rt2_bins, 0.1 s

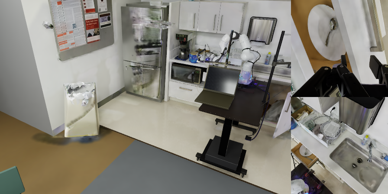R 149 483 -5, 66 -8 -75, -70 31 -64, 44. Camera -3036 -241 1180, 76 45 -46, 51 -86 0

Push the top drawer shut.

0 125 134 119 125 124 135 129
